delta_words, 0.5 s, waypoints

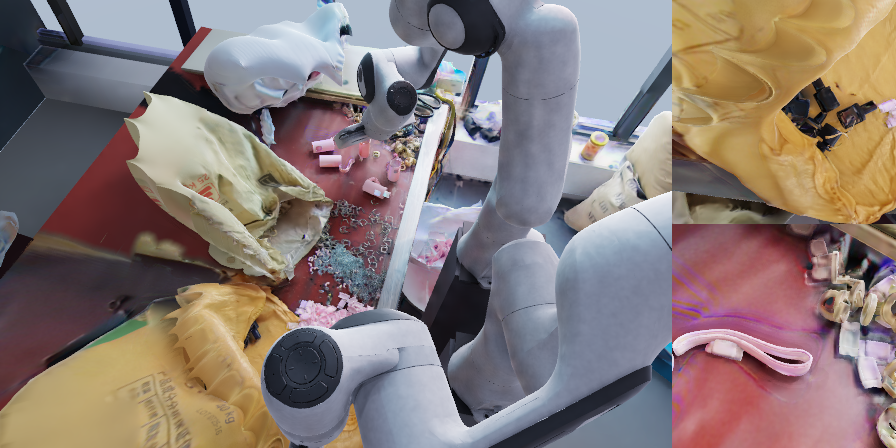R 82 924 879, -20 88 44, 91 0 42, 17. L -27 690 118, 0 100 1, 19 -1 98, 78. Camera 1002, 0 84 54, 100 0 0

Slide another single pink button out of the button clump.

R left 2 up 16 near 11 tipnear 1 cw 5 tipleft 3 open 1 L tipaway 0
